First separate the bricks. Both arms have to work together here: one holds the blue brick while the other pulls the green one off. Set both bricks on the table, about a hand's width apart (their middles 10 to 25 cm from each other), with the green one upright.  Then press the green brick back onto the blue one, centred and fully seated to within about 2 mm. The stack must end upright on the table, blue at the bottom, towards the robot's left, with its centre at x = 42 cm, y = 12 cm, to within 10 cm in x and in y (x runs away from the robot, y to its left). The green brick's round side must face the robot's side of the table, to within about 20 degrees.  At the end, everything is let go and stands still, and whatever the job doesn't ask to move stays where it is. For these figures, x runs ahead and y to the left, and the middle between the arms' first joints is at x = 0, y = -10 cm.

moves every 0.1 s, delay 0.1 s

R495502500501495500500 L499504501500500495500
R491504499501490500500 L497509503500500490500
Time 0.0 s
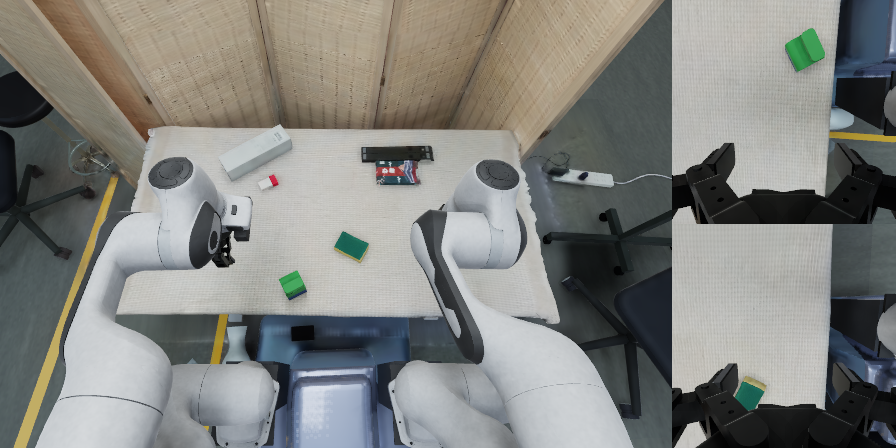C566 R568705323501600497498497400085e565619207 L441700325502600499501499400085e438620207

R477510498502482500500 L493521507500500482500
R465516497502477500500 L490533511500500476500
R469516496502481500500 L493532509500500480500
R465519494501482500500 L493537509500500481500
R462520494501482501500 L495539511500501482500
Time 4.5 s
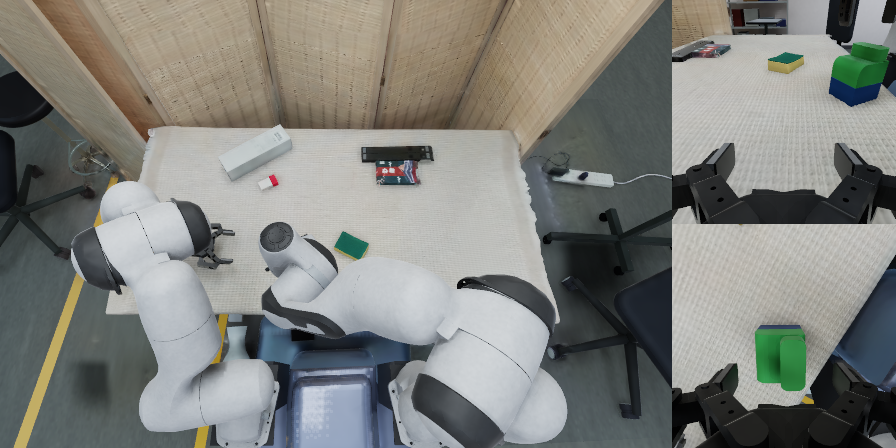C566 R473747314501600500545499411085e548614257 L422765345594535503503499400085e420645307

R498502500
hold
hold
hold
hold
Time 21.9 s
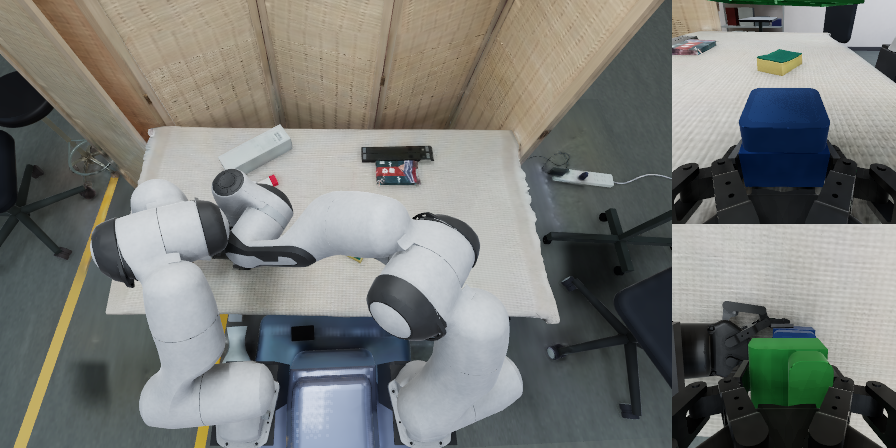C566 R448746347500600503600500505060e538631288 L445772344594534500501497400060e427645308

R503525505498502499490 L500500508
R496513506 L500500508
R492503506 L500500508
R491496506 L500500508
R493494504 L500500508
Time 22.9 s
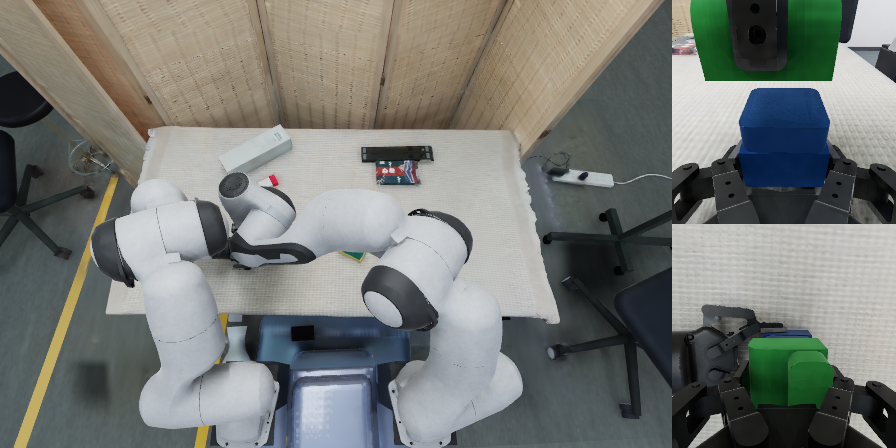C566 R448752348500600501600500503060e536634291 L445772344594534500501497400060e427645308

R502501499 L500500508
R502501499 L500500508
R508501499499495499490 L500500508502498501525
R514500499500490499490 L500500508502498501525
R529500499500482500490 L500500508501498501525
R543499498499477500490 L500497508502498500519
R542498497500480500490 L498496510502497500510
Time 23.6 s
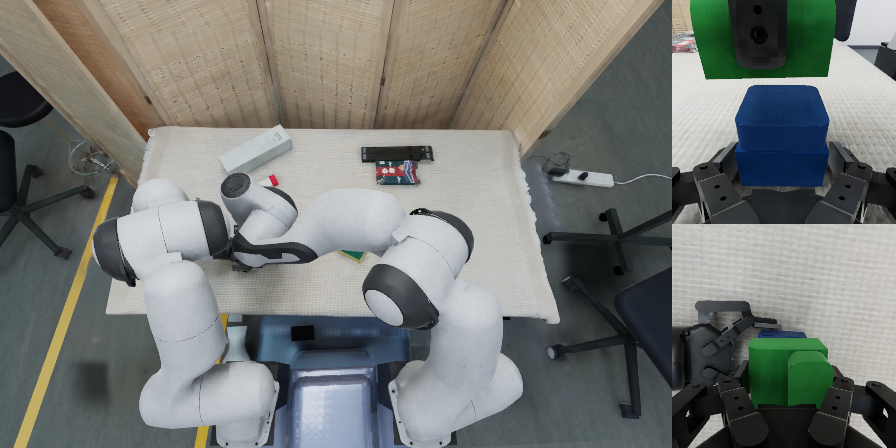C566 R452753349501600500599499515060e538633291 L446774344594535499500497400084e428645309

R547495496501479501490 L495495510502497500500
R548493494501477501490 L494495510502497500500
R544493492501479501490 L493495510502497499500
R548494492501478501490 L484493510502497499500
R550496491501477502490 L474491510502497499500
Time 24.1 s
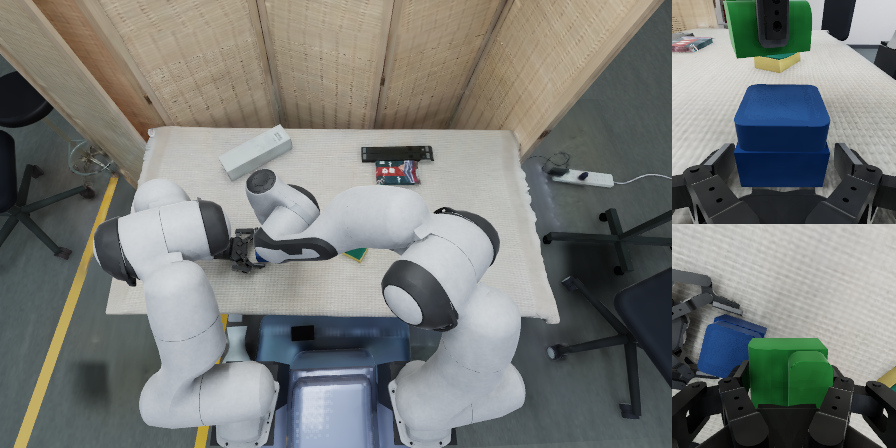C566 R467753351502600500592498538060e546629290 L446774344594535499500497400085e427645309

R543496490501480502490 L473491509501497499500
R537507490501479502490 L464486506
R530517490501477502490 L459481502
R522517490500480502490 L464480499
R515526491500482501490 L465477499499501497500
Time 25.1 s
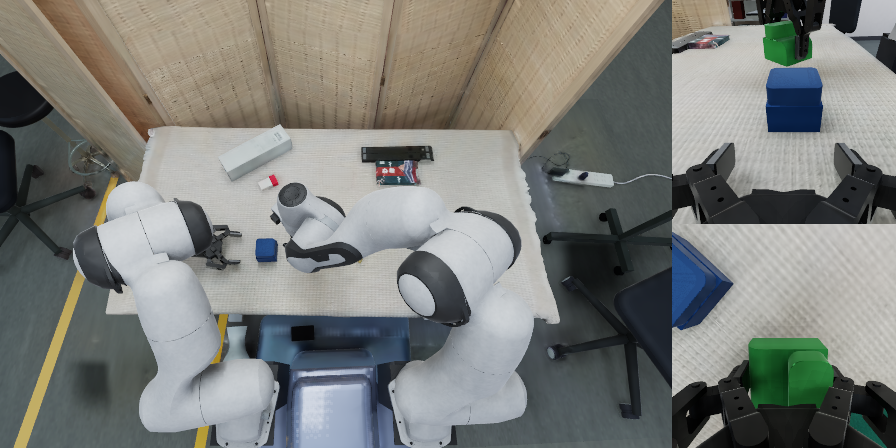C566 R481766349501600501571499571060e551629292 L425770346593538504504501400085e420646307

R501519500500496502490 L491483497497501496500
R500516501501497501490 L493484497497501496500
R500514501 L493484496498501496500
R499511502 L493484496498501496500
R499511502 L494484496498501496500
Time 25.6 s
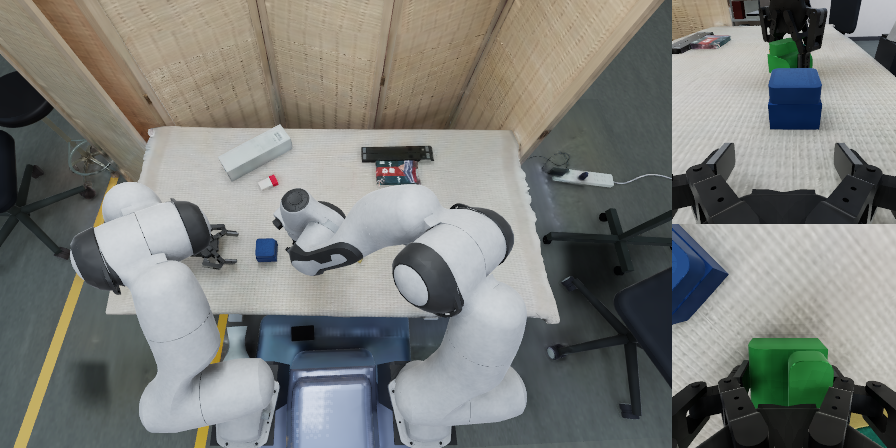C566 R481772348501600500569499573060e550632295 L424769346593538504504501400085e419645307

R499511503 L494485496498501496500
R499510503 L495485496498501496500
R498508503 L496485496498501496500
R498505503 L496487497498501497500
R498503503 L497491499
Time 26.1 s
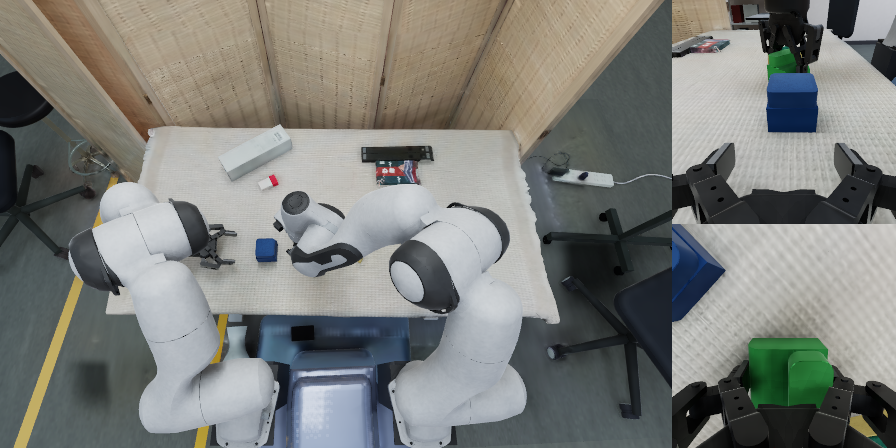C566 R481774348501600500568499573060e549633297 L423767345593535502503500400085e418645306

R498503503 L499494500
R499503503 L501497500
R499502502 L502498500
R500502502 L502499500
R500502501 L502499500
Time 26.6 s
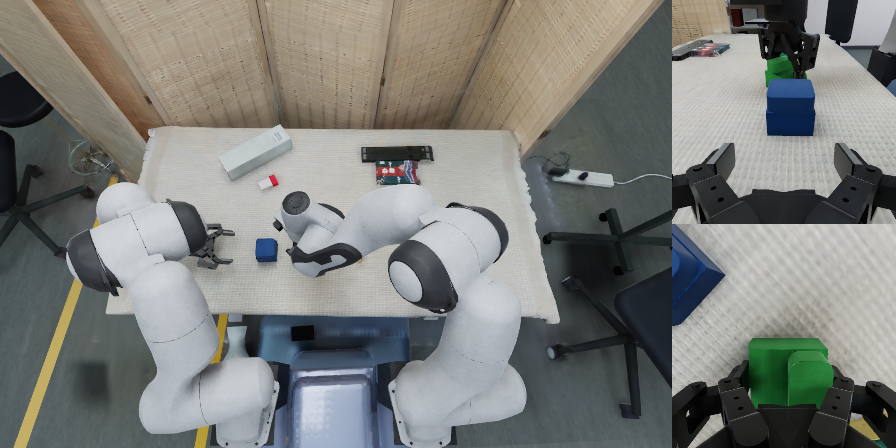C566 R481774349500600501568499573060e549634297 L422765345594534502502499400085e418645306

R501502500 L502499500
R501502500 L502499500
R501502500 L502499500
R501502500 L502500500
R501502500 L502500499
R501502500 L502500499
R501502499
R501502500
R501502500
R501502499
R501502499499500500525
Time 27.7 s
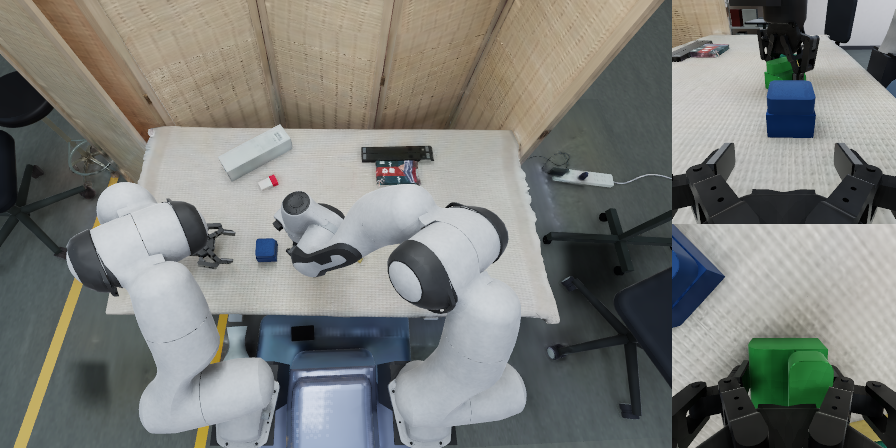C566 R481774349500600502568499573060e549634297 L422765345594534502502499400085e418645306

R501502500499500500525
R501502500499500500525
R500501500499500500519
R499499500500500500510 L499502501
R499497500 L499502501
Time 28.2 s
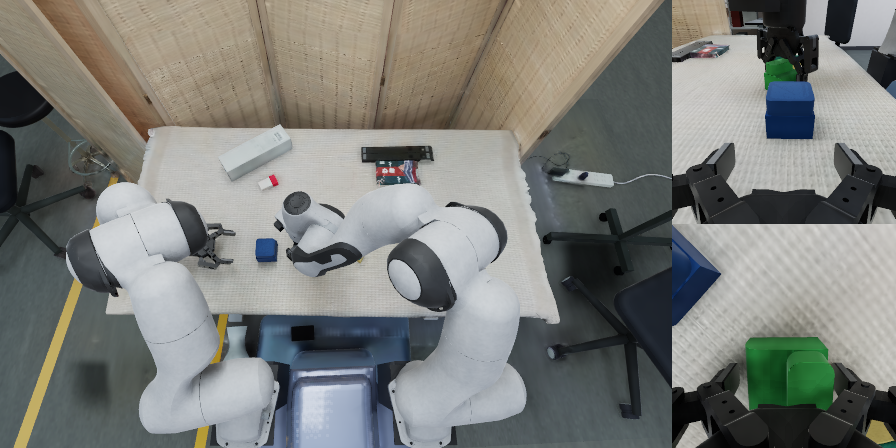C566 R481776349500600501569499573085e549634297 L423765345594534502502499400085e418645306

R499497500 L499502501
R500497499
R500497499
R501497499
R501497499
R501497499
R501498499
R501498499
R501498499
R501498499
R501499498
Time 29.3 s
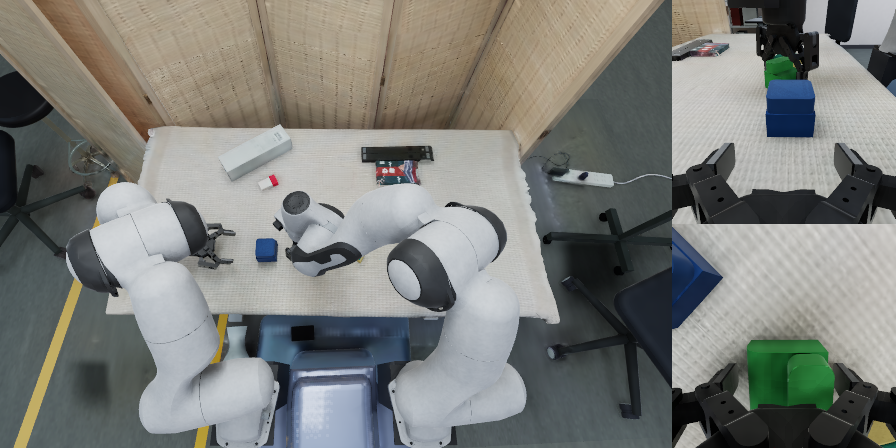C566 R480775349500600501569499573085e549634297 L422765345594535502502499400085e418645306

R502499498
R502500498
R502500498
R502500498
R502500498
R502500498
R502500499
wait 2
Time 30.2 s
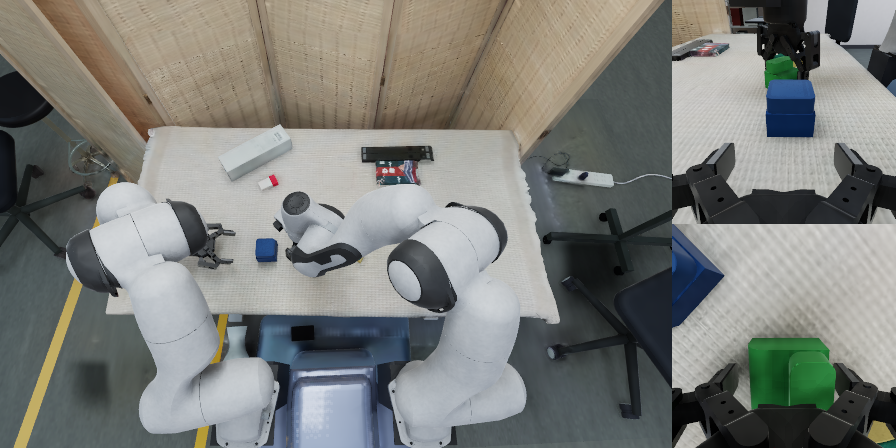C566 R481775349500600501568499573085e549634297 L422765345594535502503499400085e418645306

hold
R501500500500500500460
R501500500500500500460
R501500500500500500460
R500500500500500500460
R500500500500500500460
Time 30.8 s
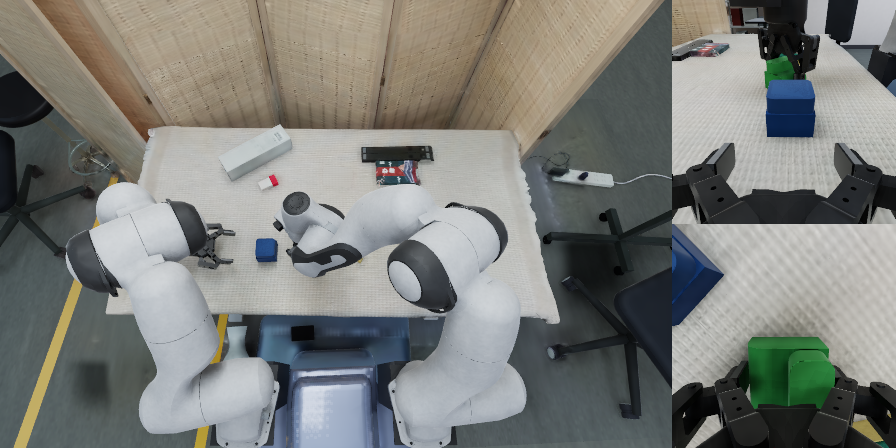C566 R481775349500600501568499573060e549634297 L422765345594535502503499400085e418645306

R500501500500500500460
R500501500500500500460
R499501501500500501460
R499500501
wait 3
R498496500
R498491500
R498477500500496500490
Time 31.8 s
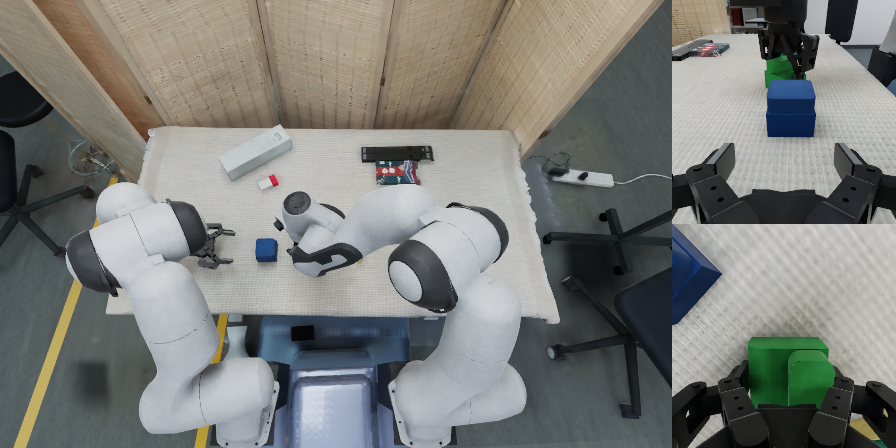C566 R481774349500600501569499573060e550633296 L422765346594535502502499400085e418645306

R499465500500492500490
R499455499500484499490
R499449498500479499490
R490456496500476499490
R482465495500475498490
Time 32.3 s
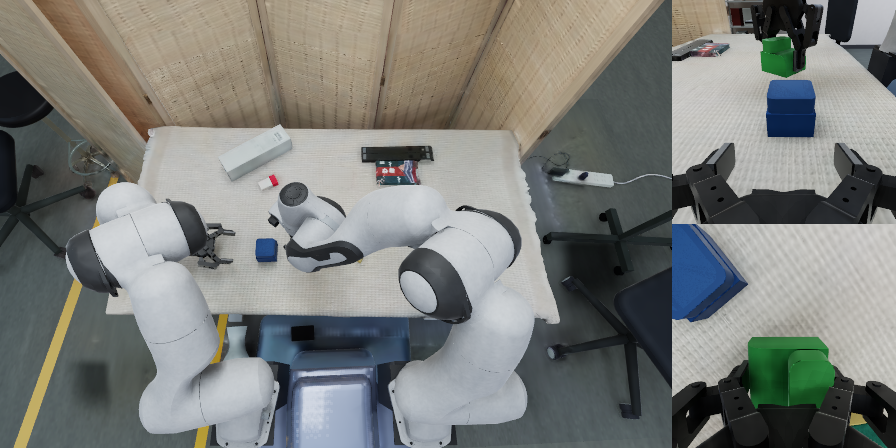C566 R478761350498600502556500583060e552629292 L422765346594535502502499400085e418645306

R469480494499475498490
R459490495498475499490
R463497498498481499490
R458502501498481500490
R456506503498480499490
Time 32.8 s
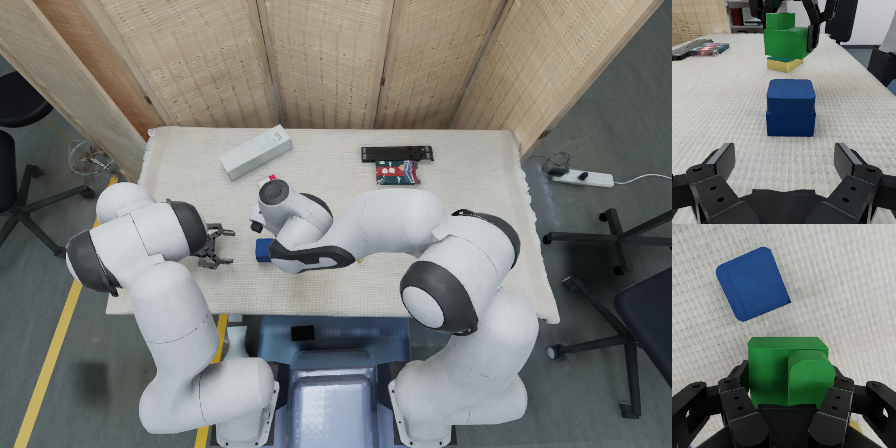C566 R467754346499600502532498595060e550628289 L422765345594535502502499400085e418645306

R460507504498482499490
R460507504498482499490
R464507505498483499490
R467507506499483499490
R474506506499487500490
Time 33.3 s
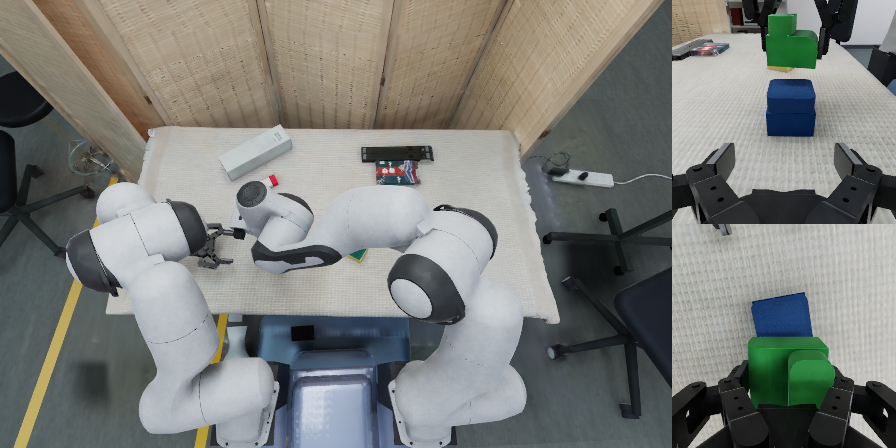C566 R455754345499600502512498599060e546632294 L422765346594535502502499400085e418645306

R477507505499488500490
R480508505499490499490
R482508505499491499490
R485511505499493499490
R488513505499495499490
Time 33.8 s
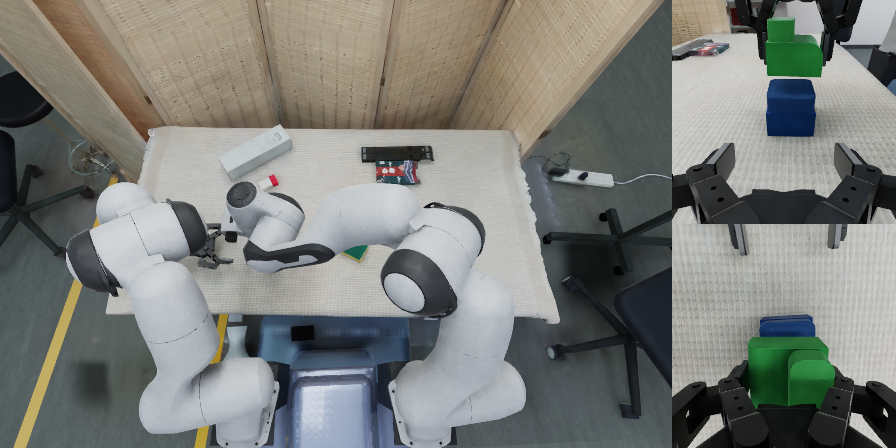C566 R450755345498600501503499600060e544635296 L422765346594535502502499400085e418645306

R492515505499496499490
R493513505499497498490
R493512506499497499490
R494511506500497499490
R494510506500497499490
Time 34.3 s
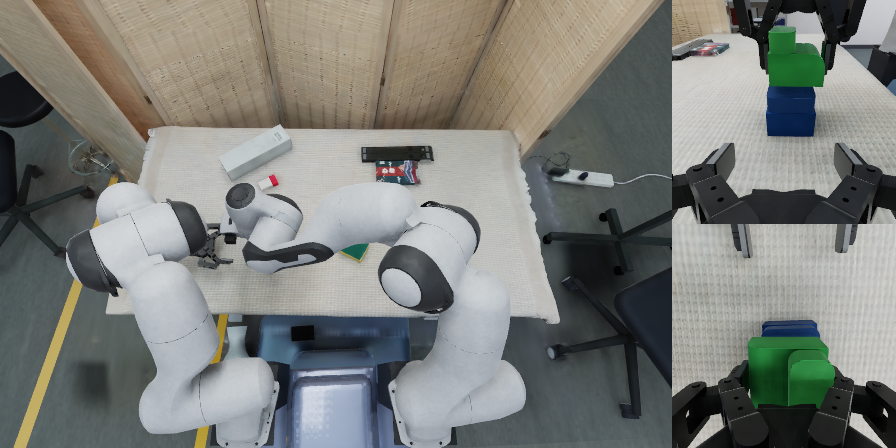C566 R450757345498600500502500600060e543637298 L422765346594535502502499400085e418645306

R494509506
R494508506
R494507507
R494506507
R494506506
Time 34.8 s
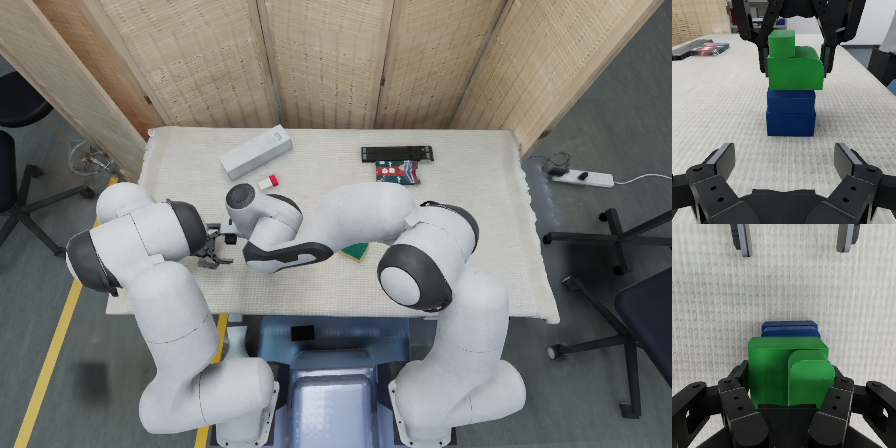C566 R449758345498600500500500600060e542638299 L422765346594535502502499400085e418645306

R496505504
R498503502
hold
hold
R501497500
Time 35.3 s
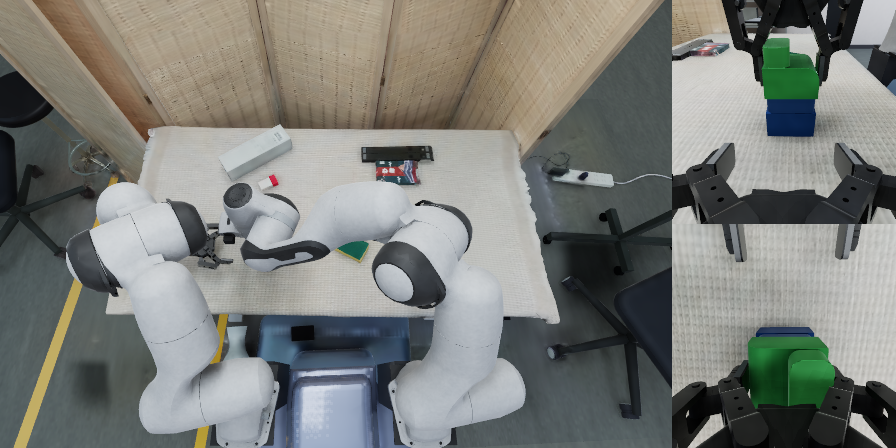C566 R448760346499600500499500600060e541640300 L422765346594535502502499400085e418645306

R501497499
R501498499
R501498498
R501498498
R501498498
R502498499
R502498499
R502498499
R502498499
R502498499
R502499498
R502500498
R501500498
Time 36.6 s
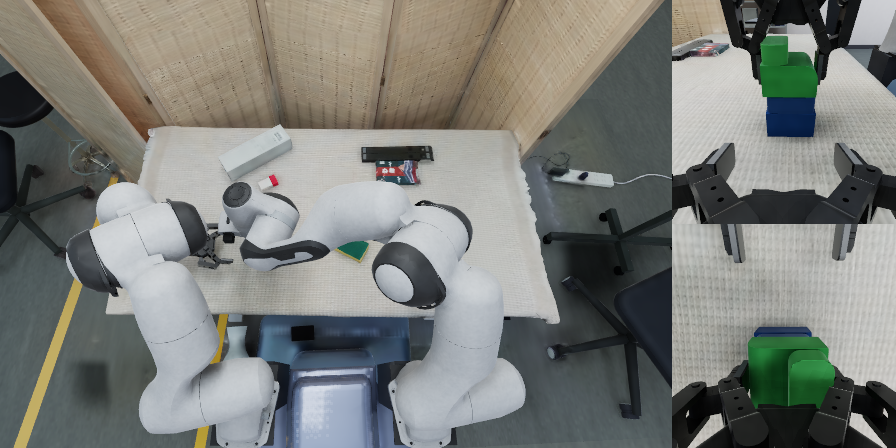C566 R448759347499600501499499600060e541639300 L422765346594535502502499400085e418645306

R501501498
hold
hold
hold
hold
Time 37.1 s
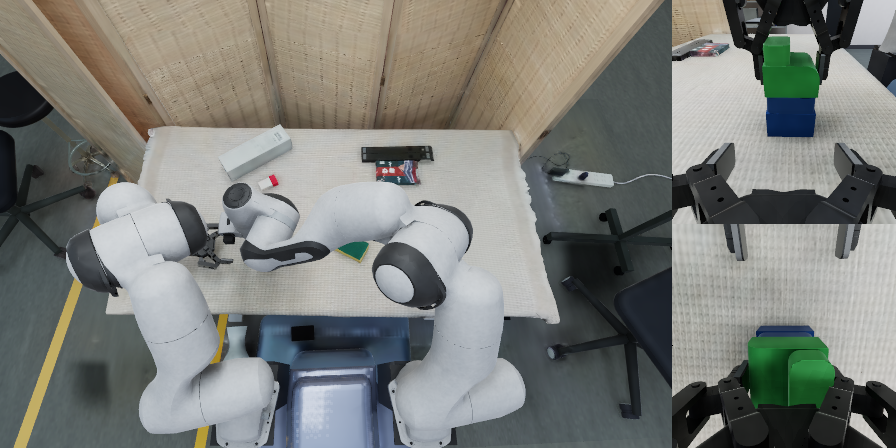C566 R448760346499600500499500600060e541639300 L422765346594535502502499400085e418645306

hold
R500503500
R500506500
R499510501
R498513502
R498513503
R496515504
R494518504
R493518504
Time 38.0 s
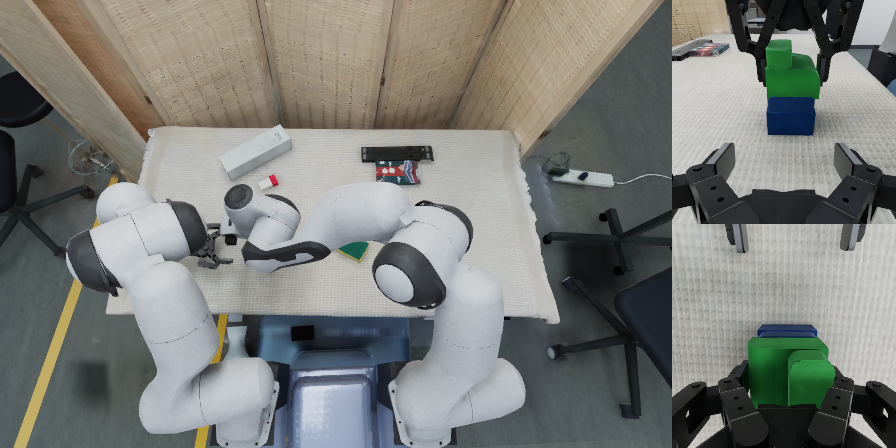C566 R449761346500600500499500600060e541640300 L422765346594535502502499400085e418645306

R492519504
R492520504
R491519505
R491519505
R490520506
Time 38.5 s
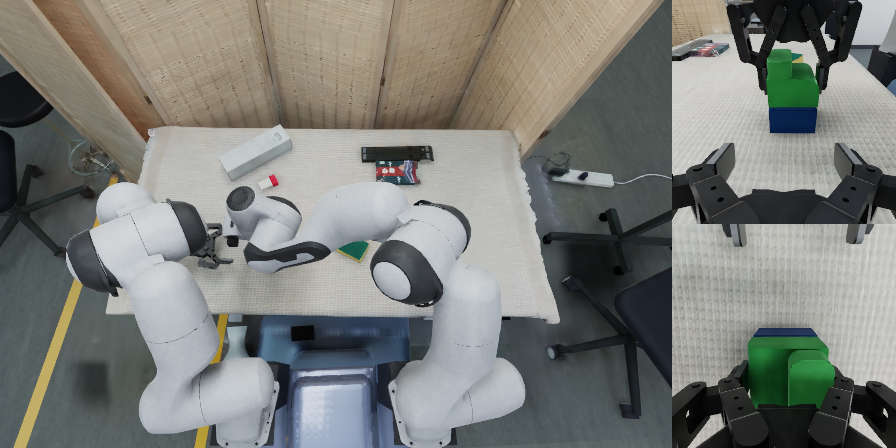C566 R450764345500600499498501600060e541641301 L422765346594535502502499400085e418645306

R490518506
R490516505
R490515506
R490515506
R490515506
R490515506
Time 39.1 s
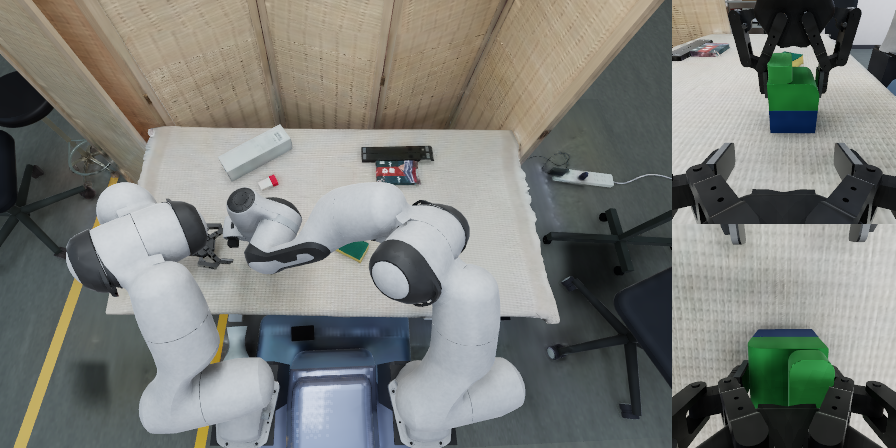C566 R450765346500600500498500600060e540641301 L422765346594535502502499400085e418645306

R491515505
R492515504
R492515504
R496507502500501501525
R500500500500501501525
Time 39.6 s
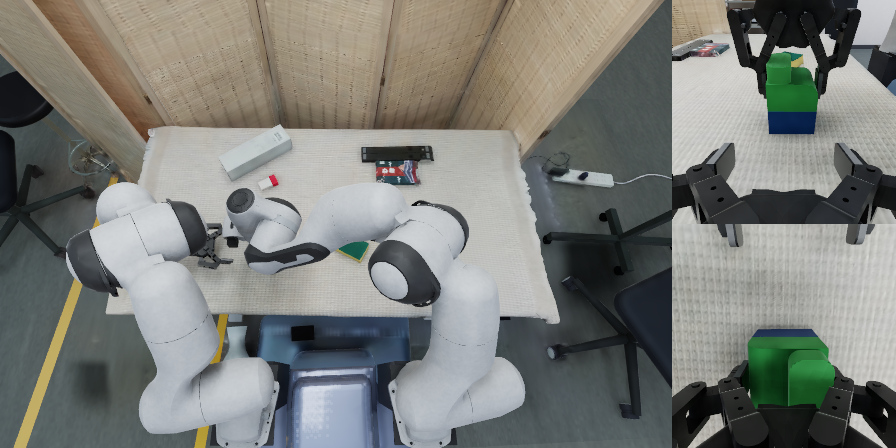C566 R449765346500600500499500600060e540641301 L422765346594535502502499400085e418645306

R500500500500501501525
R500499500500501501519
R500499500500501501510
hold
R500490500
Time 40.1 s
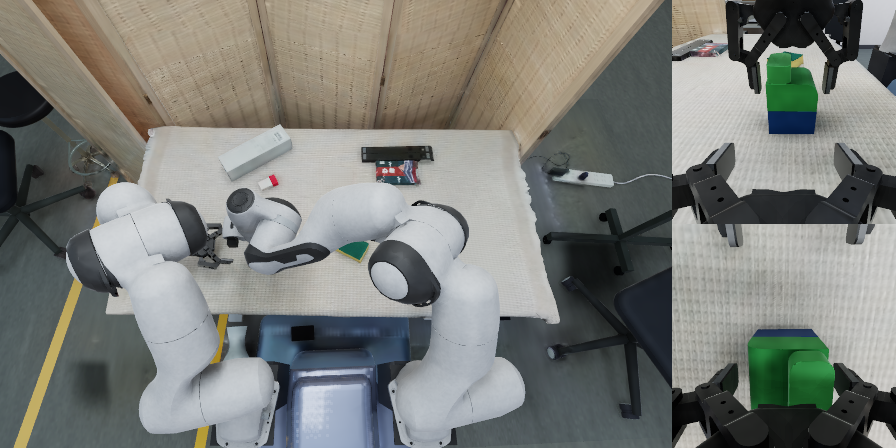C566 R449765346500600500499500600085e540641301 L422765346594535502502499400085e418645306

R500482500
R500466500
R501452499
R503444498
R505441497
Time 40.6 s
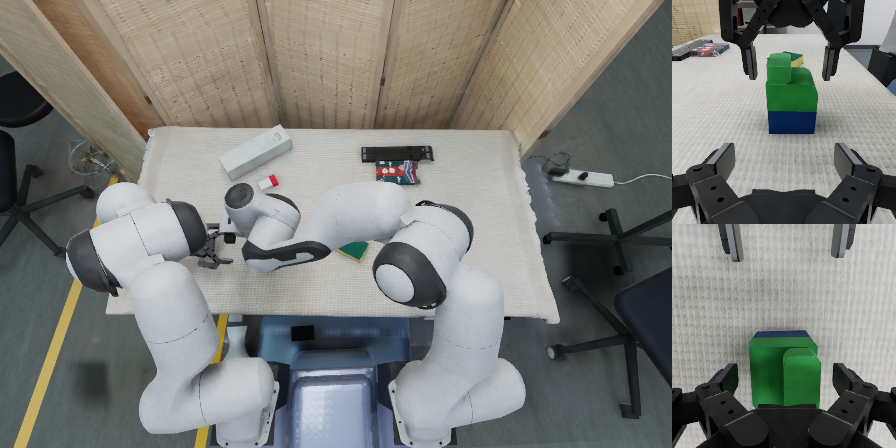C566 R448756347498600501501499600085e542638298 L422765346594535502502499400085e418645306

R506452496
R506464496
R506479495498498499500
R505490495498498499500
R505496495497498499500
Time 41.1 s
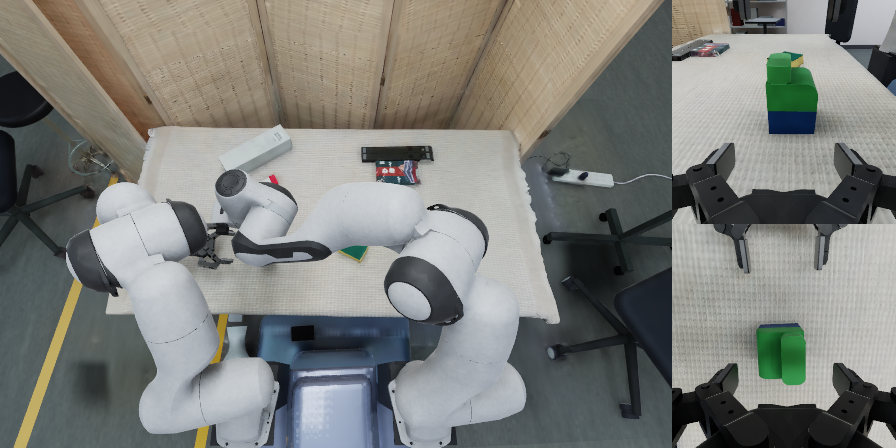C566 R448743347498600503501497600085e544632293 L422765346594535502502499400085e418645306

R505498495497498499500
R505498495497498499500
R504498495498498499500
R503498496
R502498497
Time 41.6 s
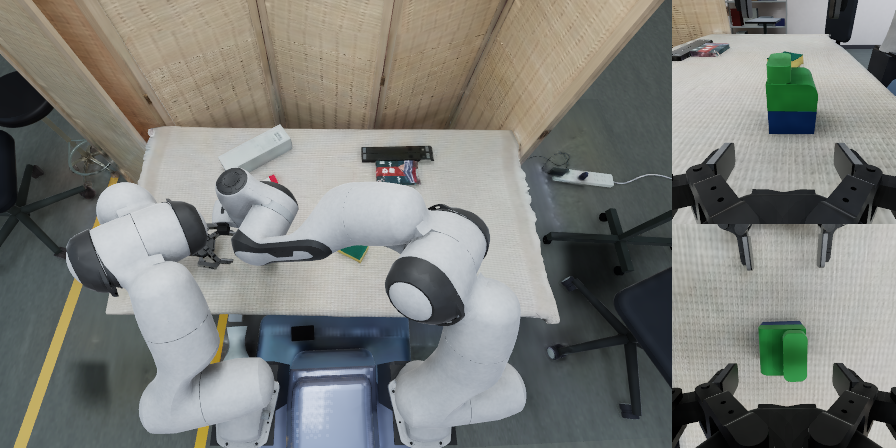C566 R449743346499600501500499600085e545632293 L422765346594535502502499400085e418645306

R502498498
R501498499
hold
hold
hold
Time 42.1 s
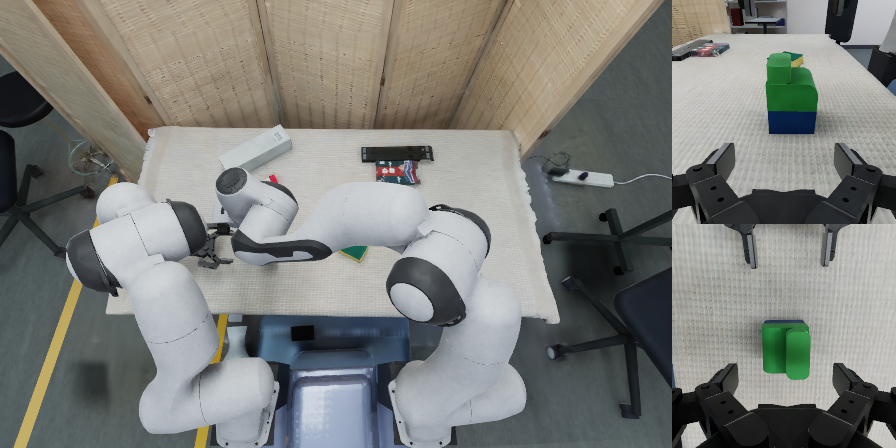C566 R449743346499600501499499600085e545631292 L422765346594535502502499400085e418645306

hold
hold
hold
hold
hold
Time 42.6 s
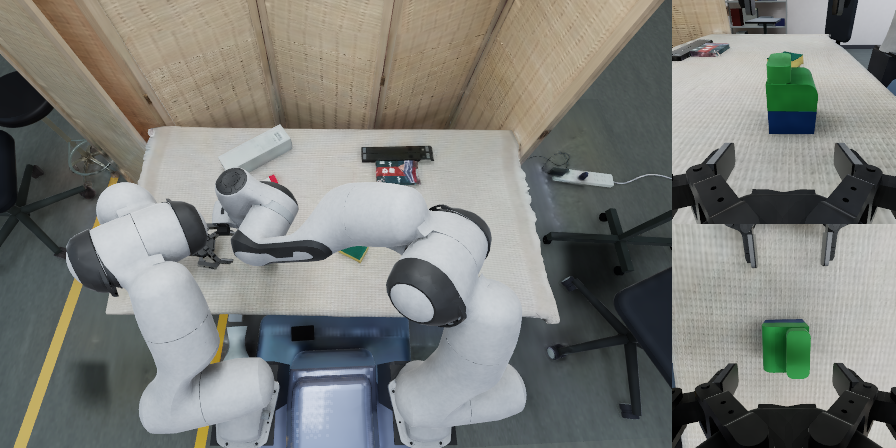C566 R449743346499600501499499600085e545631292 L422765346594535502502499400085e418645306

hold
hold
hold
hold
hold
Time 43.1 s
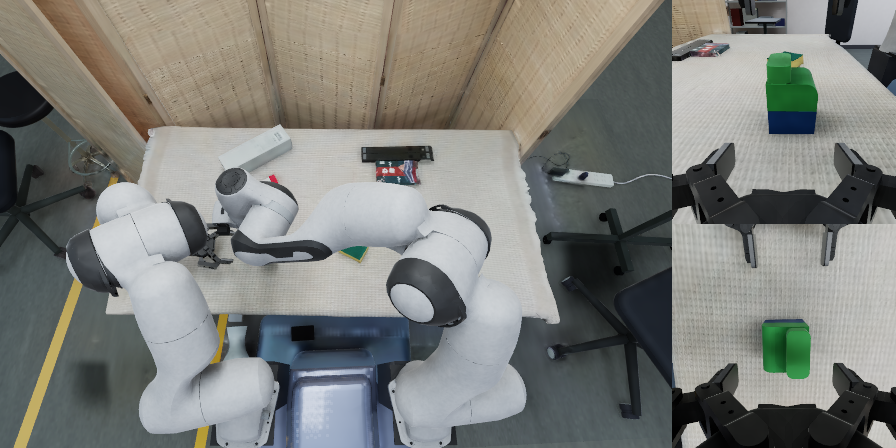C566 R449743346499600501499499600085e545631292 L422765346594535502502499400085e418645306

hold
hold
hold
